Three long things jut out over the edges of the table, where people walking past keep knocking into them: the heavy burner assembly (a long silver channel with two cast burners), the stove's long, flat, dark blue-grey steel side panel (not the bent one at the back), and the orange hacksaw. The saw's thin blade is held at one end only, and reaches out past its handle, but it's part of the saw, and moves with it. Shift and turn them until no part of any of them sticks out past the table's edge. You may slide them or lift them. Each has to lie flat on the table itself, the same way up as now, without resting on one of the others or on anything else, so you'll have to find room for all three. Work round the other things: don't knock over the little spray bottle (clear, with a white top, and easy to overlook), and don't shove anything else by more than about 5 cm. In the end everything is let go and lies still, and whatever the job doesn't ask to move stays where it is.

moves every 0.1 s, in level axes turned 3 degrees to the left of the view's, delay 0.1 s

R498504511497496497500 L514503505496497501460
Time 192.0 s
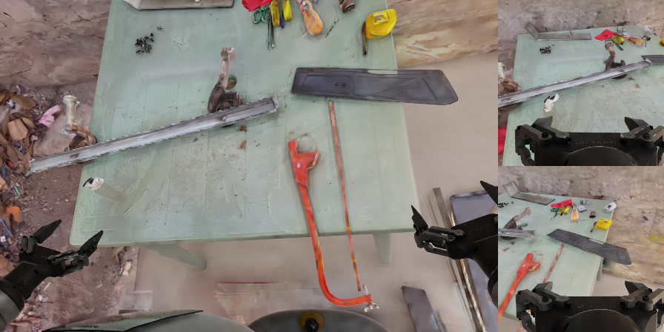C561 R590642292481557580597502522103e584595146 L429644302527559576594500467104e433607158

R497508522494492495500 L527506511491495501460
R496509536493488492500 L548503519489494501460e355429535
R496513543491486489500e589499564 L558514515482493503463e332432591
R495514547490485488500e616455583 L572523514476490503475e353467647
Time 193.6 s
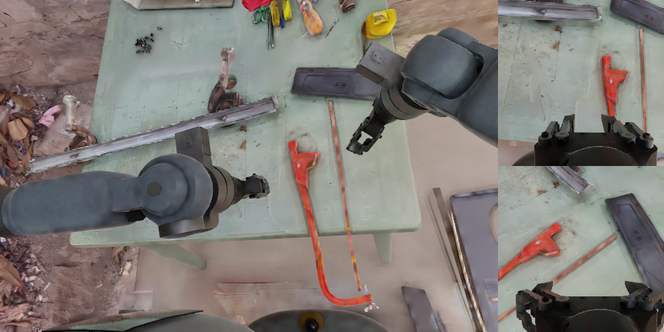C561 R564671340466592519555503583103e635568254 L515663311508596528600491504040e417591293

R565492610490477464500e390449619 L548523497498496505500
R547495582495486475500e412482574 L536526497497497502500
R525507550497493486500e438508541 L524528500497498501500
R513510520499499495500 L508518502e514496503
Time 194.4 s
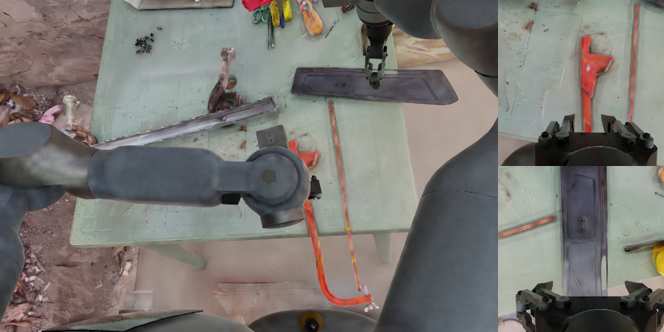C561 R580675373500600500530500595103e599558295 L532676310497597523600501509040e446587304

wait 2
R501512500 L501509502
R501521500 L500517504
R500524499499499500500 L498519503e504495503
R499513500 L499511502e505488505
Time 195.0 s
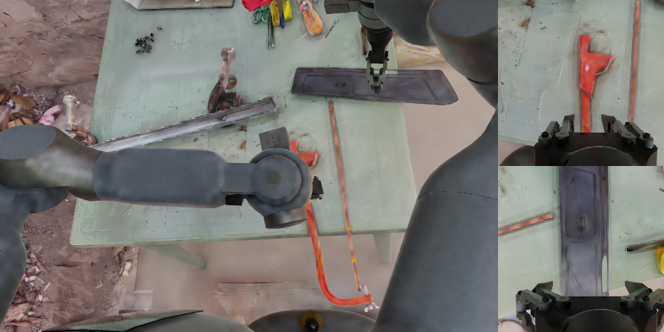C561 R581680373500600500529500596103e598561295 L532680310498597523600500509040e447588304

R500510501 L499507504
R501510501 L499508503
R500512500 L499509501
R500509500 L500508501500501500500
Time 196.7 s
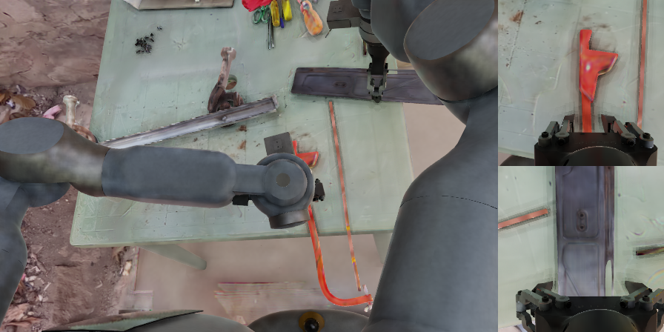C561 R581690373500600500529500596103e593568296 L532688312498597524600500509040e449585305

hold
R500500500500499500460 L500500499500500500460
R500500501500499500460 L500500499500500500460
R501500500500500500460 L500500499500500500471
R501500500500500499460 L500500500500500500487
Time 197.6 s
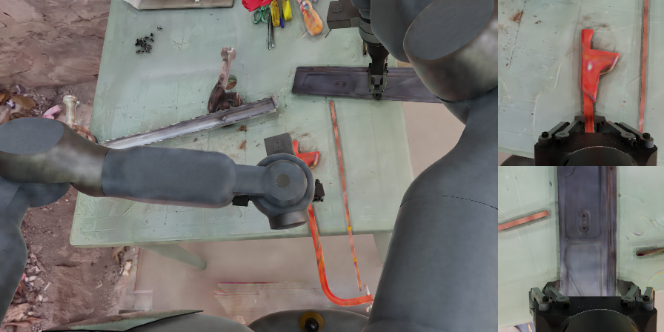C561 R581690373500600500529500596082e593568296 L532688312497597523600501508014e449585305

R501483502 L502471502
R501483502 L503471502
R500490500 L502482502
R500496500 L503492502
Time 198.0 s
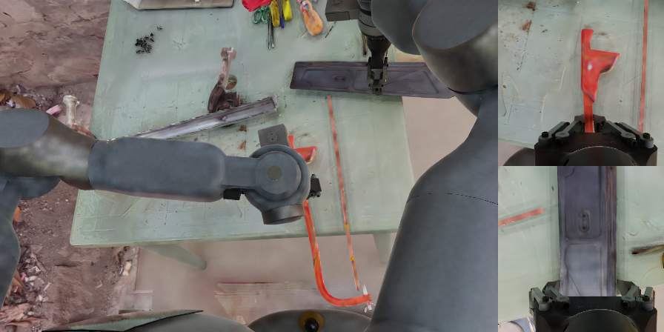C561 R581684373500600500529500596082e595564296 L532679312497597523600501508014e448581307

L501498501
L501498501
L501498501
L501498501
L501498501
L501498501
hold
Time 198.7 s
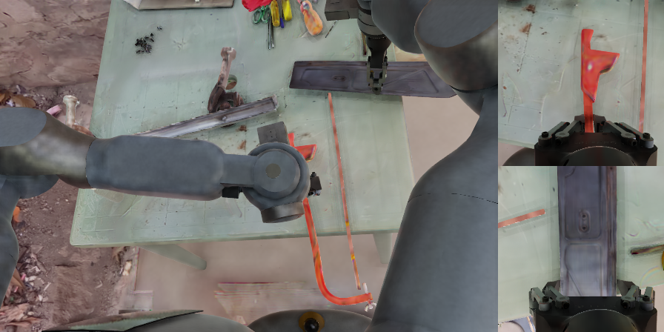C561 R581684373500600500529500596082e596564296 L532678312498597523600500508014e447580307

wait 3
L494500503500505500490
L488500505500510500490
L479501509501515500490
L477501509501519500490
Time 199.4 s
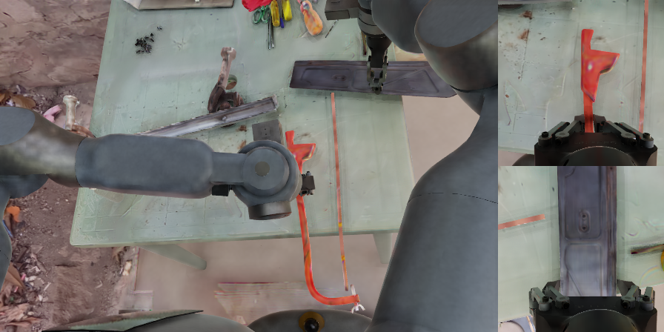C561 R581684373500600500529500596082e596564296 L528677314501597524600500495014e441577307

L475501509500519500490
L477500509500519500490
L476500509500519501490
L477500508500519501490
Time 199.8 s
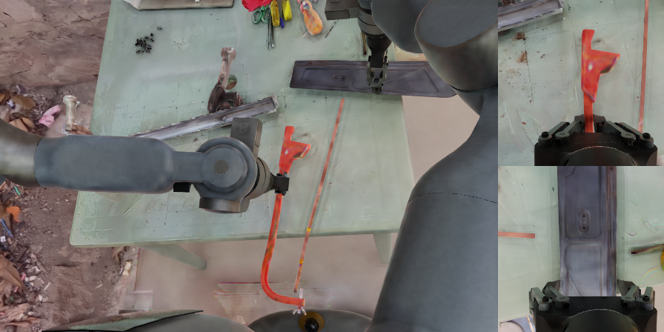C561 R581684373500600500529500596082e596564296 L520677317507597523596500470014e430572306

L478500508500519500490
L478501508500519500490
L478501508500519500490
L479501508500519501490
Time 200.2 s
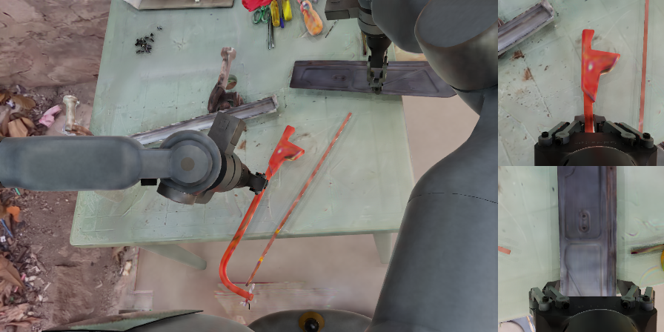C561 R581684373500600500529500596082e596564296 L512677321514597520583500444014e419565303

L479501508500519501490
L480501508500518500490
R500500497 L479501509500518501490e492473497
R500500495 L481501508500518501490e498469500
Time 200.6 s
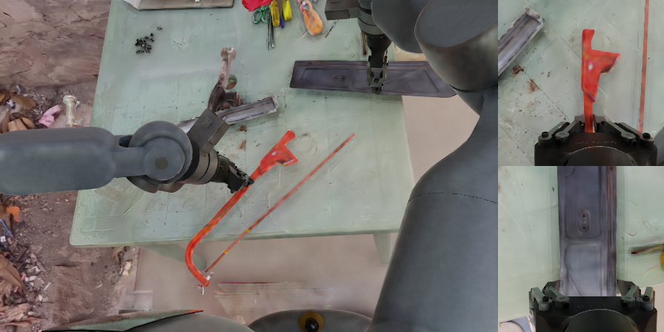C561 R581684373500600500529500596082e597563295 L504677323520597514561499421014e412558300

R500500486500498500490 L481500510501518501490
R499500479e518485492 L481502509500518501490
R499501469500495500490e524482488 L482503507500518501490e505475501
R497501464500492500490 L483503508500518501490e512471504
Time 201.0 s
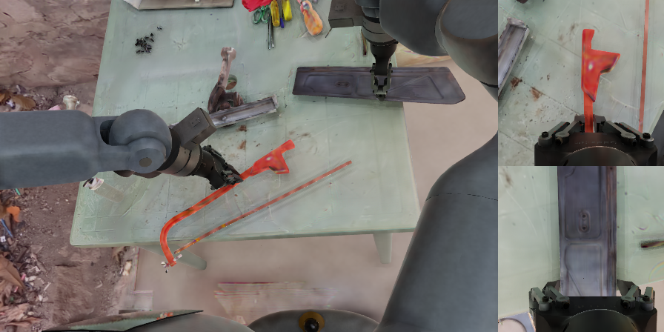C561 R582684367500600501527499596082e602560293 L499677325523597509539500408014e411549300

R494501460499491501490 L485503508500517501490
R491501460499490501490 L486504508500515501490
R491500470499492500490 L490503506500511501490e515483505
R483500474499492500490 L493504505501509501490e518484506
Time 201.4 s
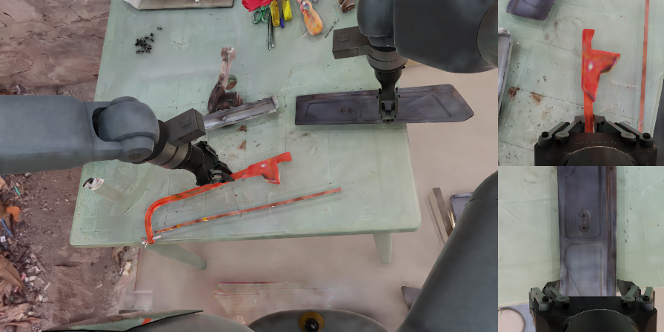C561 R581684353500600500516500599082e611554287 L495678327524597503516499401014e415541301

R474500476500492501490 L493505505501510501490
R475501477500493501490 L492506503500509501490
R472501485500495500490 L494506504500506500490
R466500493 L496507504500506500490
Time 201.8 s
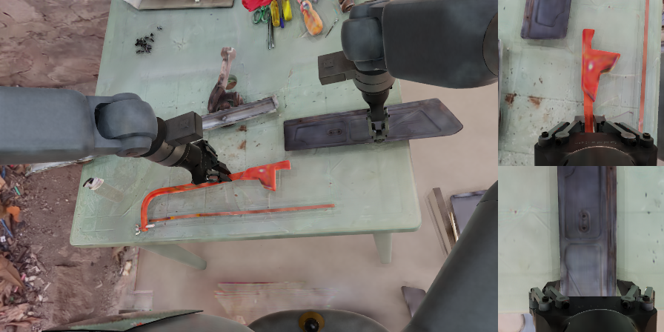C561 R573684344501600500506500600082e612552287 L493680328525597500501500400014e421538303

R461499496 L496508502500505501490e511499504
R462502497 L497508502500503501490e510500504
R462504499 L497508502500502501490
R467503500e479499514 L496508502
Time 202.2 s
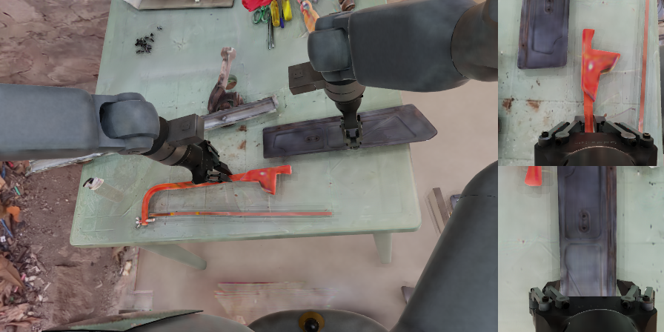C561 R560684343501600500506500600082e608553290 L493682328524597499496500400014e423538304

R473504501e479497513 L497508500
R479505503 L497507501
R479504503 L497507501
R485504500 L497505502
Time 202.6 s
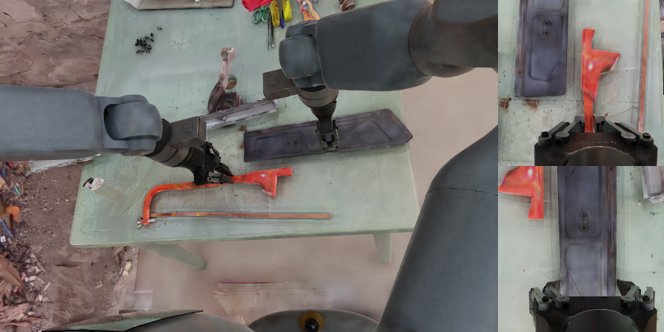C561 R549685344501600500505500600082e600553294 L493685328524597499495500400014e424539305

R488505500 L498504502
R488506500e483494508 L498504502
R488506499e481492509 L498504501
R493503502 L498504501
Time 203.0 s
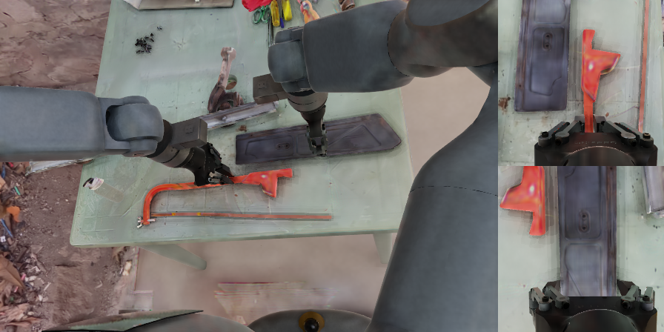C561 R544687343500600500506500600082e596553297 L493686328524597499495500400014e425540305

R495503503 L498503501
R494503501 L498503502
R494505499e488495505 L498503502
R494506499e486494505 L497503501
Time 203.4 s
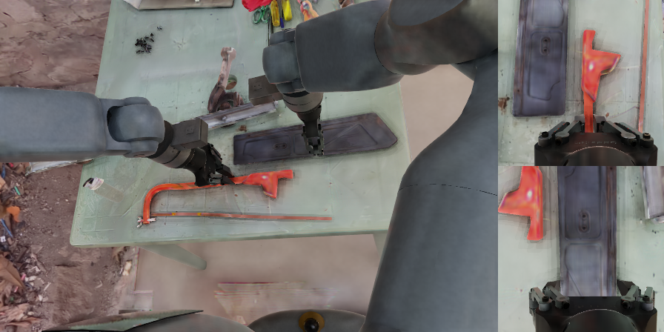C561 R543688344500600500505500600082e592552298 L493686328524597499495500400014e425541305

R497505501 L497503501
R499503502 L497503501
R498502500 L497503501
R497502499 L497503501
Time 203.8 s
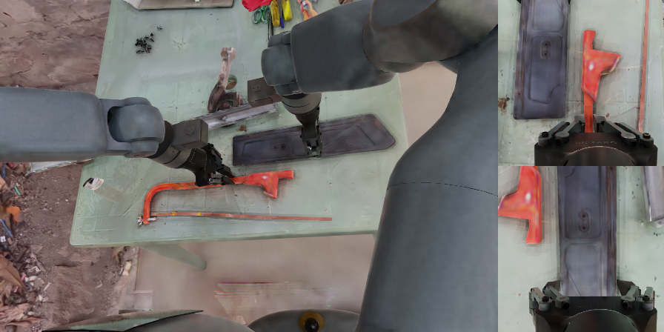C561 R542689345501600500505500600082e589551299 L493687328524597499495500400014e425541305

R497502498 L497503501
R498502498 L497502501
R498502498 L497502501
R498501499 L497502501
L497502501
L497502501
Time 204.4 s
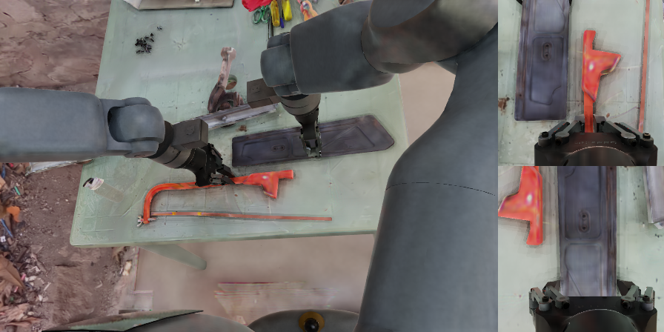C561 R541689344500600500505500600082e589551299 L493687328524597499495500400014e425541305

L497501501
L497501501
R500500500500500500522 L497500501500501500520
R500500500500500500522 L497499501500501500520
R500495500500500500520 L494484500500500500518
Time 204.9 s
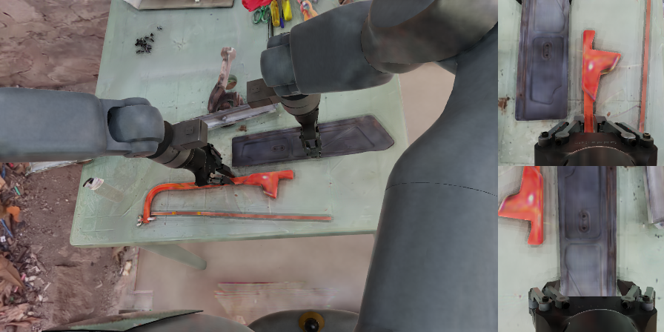C561 R541689344500600500505500600090e589551299 L492687329524597499494500400021e424540305

R500489500500500500507 L492469500500500500506
R500481500e497478500 L479455503500499501500
R501477500e497474499 L468449506499499502500
R500475503 L454457514500498503500e467472473
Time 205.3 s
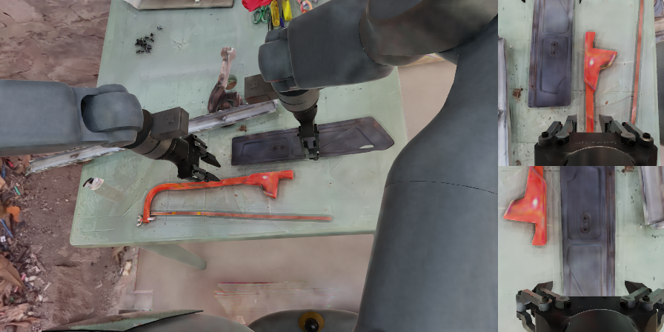C561 R541684344500600500506500600103e589547299 L485674330523597499495500400033e419531300

R497476503500499500500 L447467518500498504500e467482474
R494478505 L442475518499497505500
R491479508500499500500 L442476524500497505500
R486483510500498500500e483485503 L441477524500497504500
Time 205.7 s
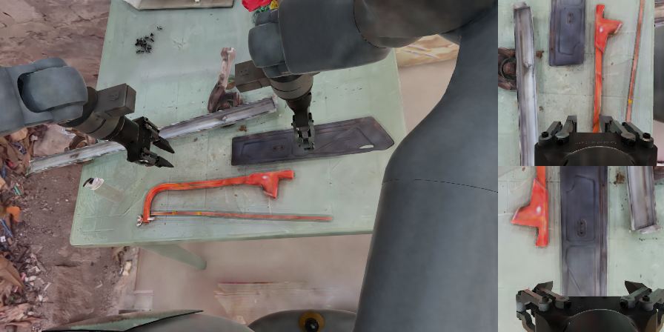C561 R539676346500600500504500600103e587540299 L463661337517599499498499400033e407523291

R485486514e479488504 L439477525501496505500e478496480
R486490516501498500500 L438478524501496505500e477501482
R485493516501498500500 L441479523500496504500
R484495516500498499500 L438484521500497504500
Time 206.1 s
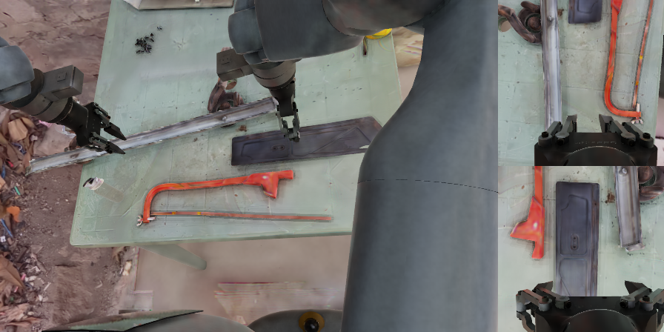C561 R533671350499600500502500600103e580537301 L438653346510600499502499400033e400521284

R482498515500498500500 L435488518501497505500
R483499516501498500500 L432494512500496505500e481512487
R484499515500498500500 L434496510500497504500e479517487
R482499515500498500500 L435504509500497502500
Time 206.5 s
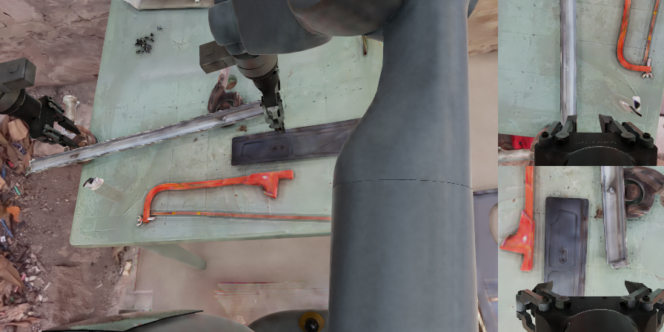C561 R526670356500600500498500600103e573539303 L411649352502600500505499400033e395522280

R483500517500498500500 L435508508501497502500
R483500516e487517503 L433516506500498502500
R483500516501498499500e488518503 L434521504
R482500515 L435526505e493538506
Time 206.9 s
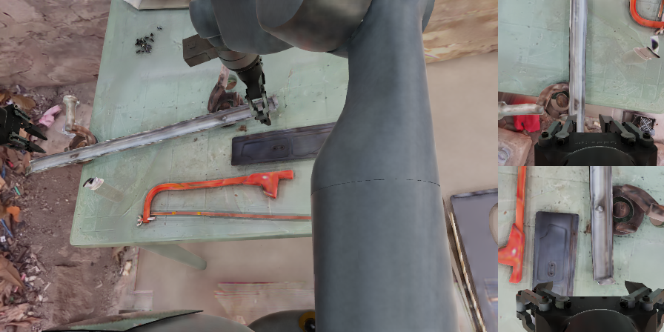C561 R518670363500600500495500600103e565545304 L383655355500600500506500400033e391533279

R481500515500498500500 L436529505e495544507
R487501514 L455531504
R489503509 L471531503
R494503504 L490518504
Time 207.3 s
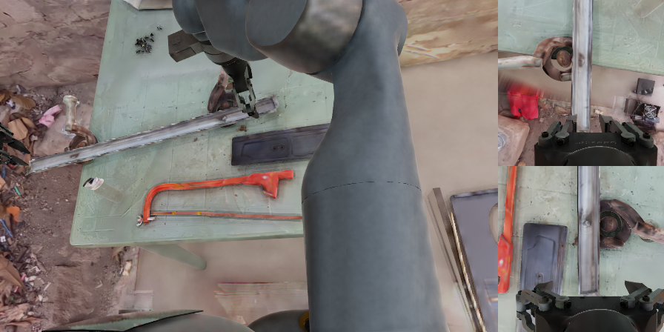C561 R512670368501600500492500600103e562552305 L365666356500600500507500400033e390545282

R497501501 L496505501
L501498502
L503499502
L503499501
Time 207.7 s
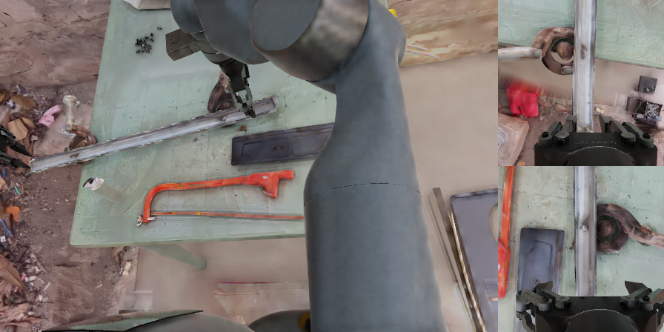C561 R511670368500600500493500600103e562555305 L362669357499600500507500400033e391549284

L503500501
L502500500
hold
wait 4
R500511499500500500461 L500511501500500500531
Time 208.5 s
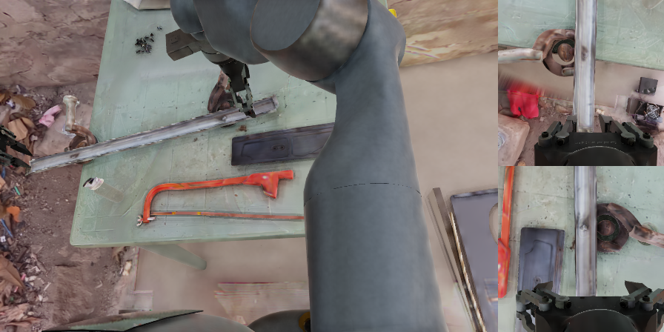C561 R511670368500600500493500600103e562556305 L363669357500600500507500400033e391549284

R500519499500500500461 L500521502500500500531
R500522497499500501471 L498523502500500501522
R500511499500501501489 L497512502500500501507
R500508501 L497509502
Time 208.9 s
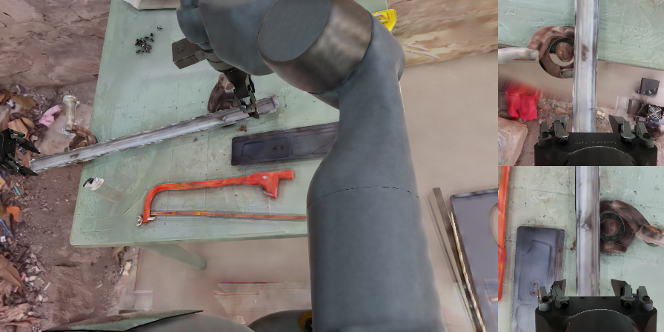C561 R511677368500600500493500600066e562562304 L363676357500600500507500400062e393554286

R499509501 L498510503
R499511499 L498511501
R498508498 L498508502
R498506500 L499506502
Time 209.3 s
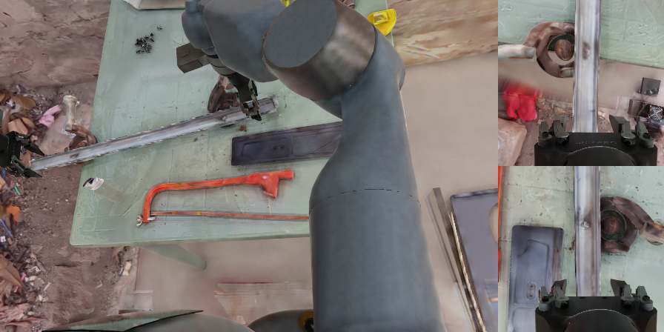C561 R511680368500600500494500600065e562565304 L363680357500600499507499400063e395558288

R498505500 L499506502
R497505499 L499506502
R498505500 L499506502
R498505499 L499505502
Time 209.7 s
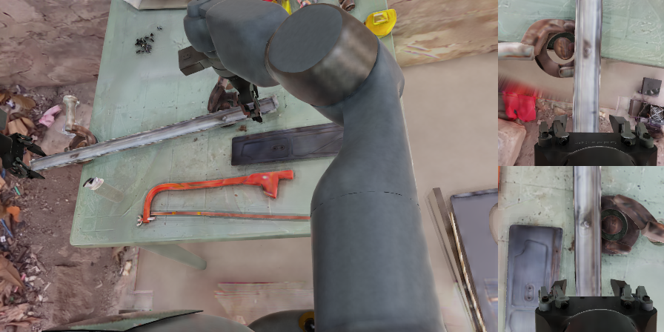C561 R511683368500600501493499600065e562569303 L363683358500600499507499400063e396560288

R498504499 L499503502
L499501502
L499500502
hold
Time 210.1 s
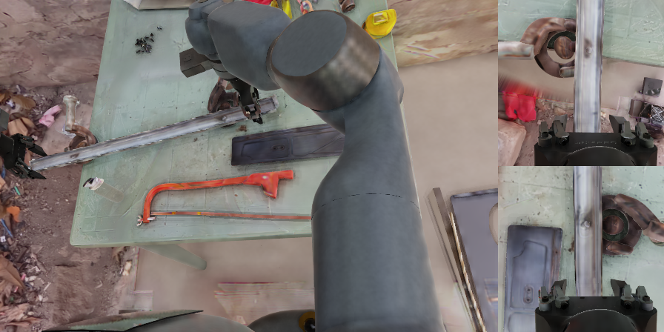C561 R511684368500600500494500600065e562570303 L363684358500600500507500400063e396561289

hold
hold
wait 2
R500499500500500500460 L500500500500501500460
R500499500500500500460 L500500500500501500460
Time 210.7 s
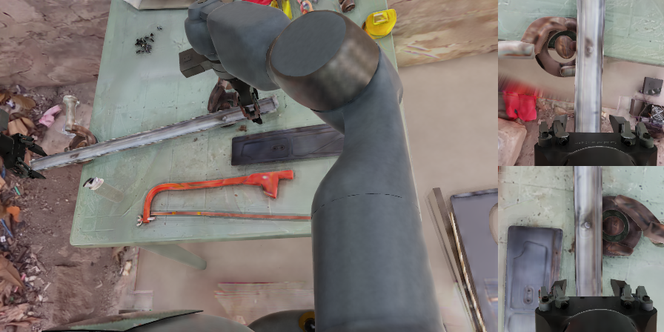C561 R511684368500600500493500600060e562570303 L363684358500600500507500400058e396562289

R500499500500500500460 L500500500500500500460
R500500500500500500464 L500500499500500500462
R500500500500500500463 L500500499500500500462
R500500500500500500463 L500500499500500500462
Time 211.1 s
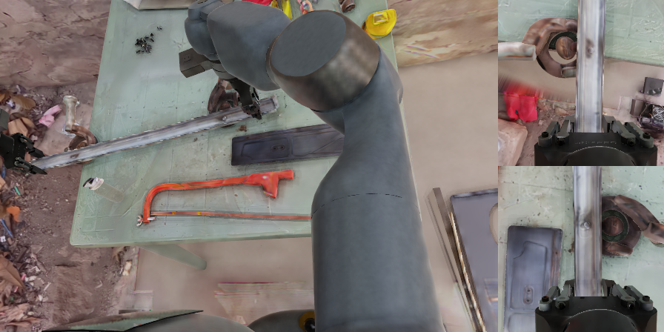C561 R511684368500600500493500600038e562570303 L363684358500600500506500400038e396561289

R500490500 L500490499
R500480500 L500480499
R500481504 L500483503
R501489507 L501491506
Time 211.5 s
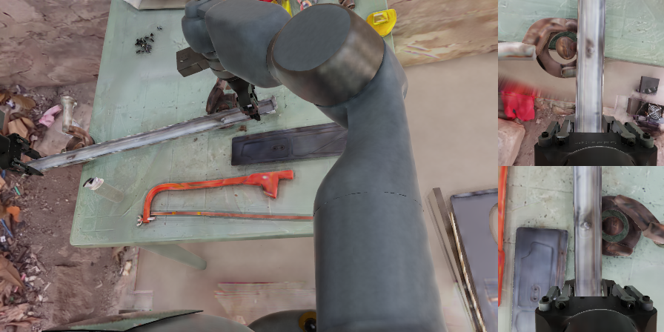C561 R510680366500600499493501600038e563568303 L362680357500600499506499400038e395558288

R501497503 L500498503
R500497504 L500498503
R500497504 L500498504
R500497504 L500497504
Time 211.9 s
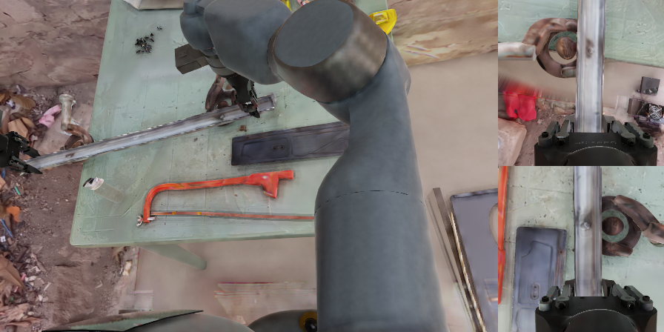C561 R511679367500600500493500600038e564567303 L363679357500600499506499400038e395557288

R500497504 L500497504
R500498503 L500498503
R500499502 L500499502
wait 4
R512500500500501500490 L511500503
R523500499 L522500506500501500490
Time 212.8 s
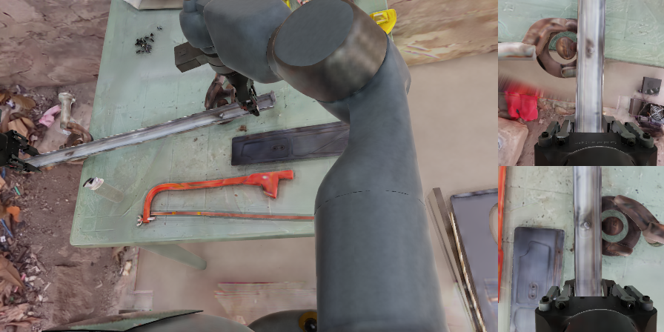C561 R511679368500600500493500600038e565567303 L363679358500600500507500400038e395557288

R534500497499503500490 L533501509500503500490
R536501496 L535501508499503500490
R530501496499502500490 L530501505
R530501497 L530502505499502500490
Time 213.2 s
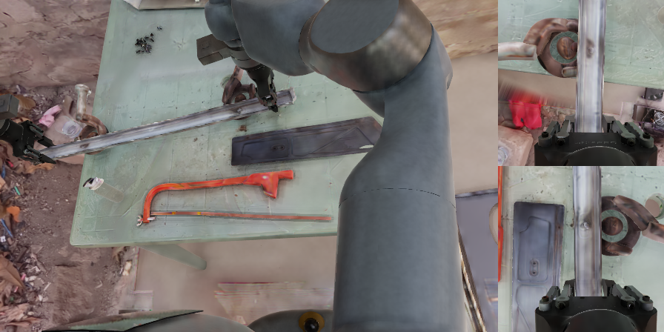C561 R525678367500600500497500600038e575565302 L377678363500600500504500400038e397553290

R532501496500502500490 L532502506500503500490e503497502
R531501496e526502493 L531501507e503499502
R532501496500502499490e525503492 L532501506500502500490
R532502495499502500490 L532501506499503501490
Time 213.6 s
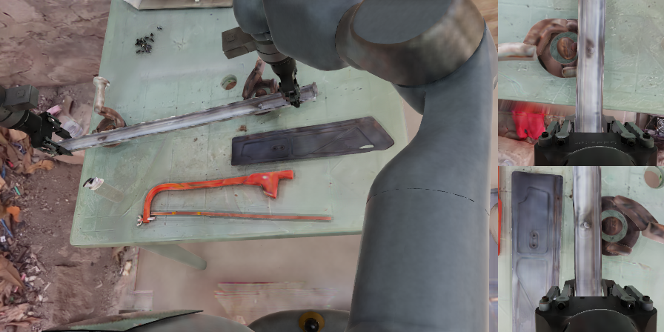C561 R537678367500600501499499600038e585564300 L388678366500600501501501400038e400552292

R531504494 L531501506
R531504495499502500490 L530501507499502500490
R528503495 L528502505499502500490
R527502496500502500490 L527502505e505504504
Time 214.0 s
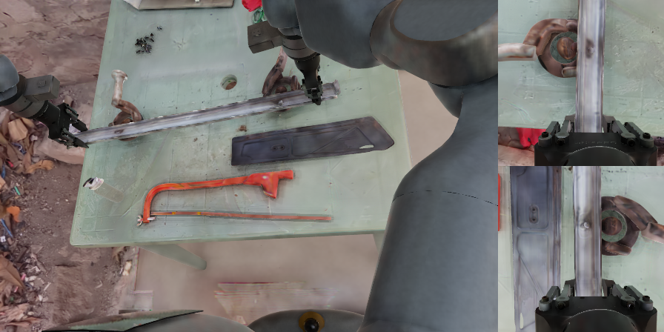C561 R549679366500600500502500600038e592564297 L401678370499600500498500400038e403552295

R518502497 L518503503e502505501
R514503497 L514505501500501500490
R512504498 L511505500
R512505497499501500490 L512505501
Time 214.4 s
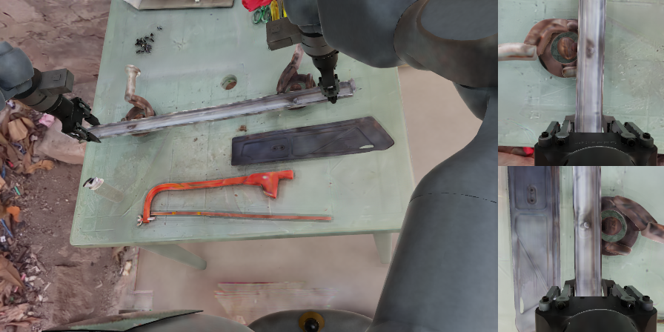C561 R555679366500600501504499600038e596564295 L407679371500600501497501400038e405553296

R510505497 L510505501
R508505496 L508504500
R507505496 L507503500499501500490
R506504496 L505503500
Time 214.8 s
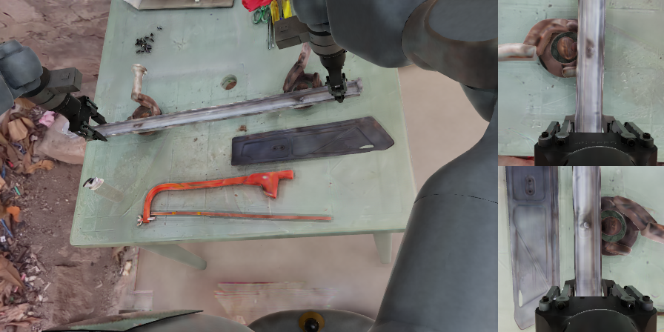C561 R558680366500600500504500600038e598564295 L410680372499600501496501400038e407554297

R503506497 L503504499
R501508497 L501506498
R500510497 L500507498
R500507497e497498502 L500505498
